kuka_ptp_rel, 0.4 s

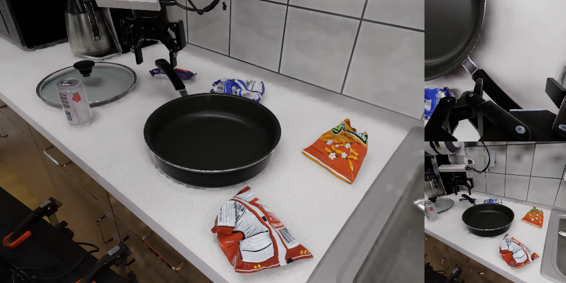R joints 4 11 4 -122 -3 131 -7, 551 73 120, -3 -4 -100, -26 96 -4, 84. Camera 37 -425 423, 67 44 -60, 55 -83 0

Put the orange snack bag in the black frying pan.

PTP_REL {A1 -3.31, A2 0.17, A3 -1.55, A4 0.16, A5 0.16, A6 0.18, A7 -11.38}
GRIP(83.6)
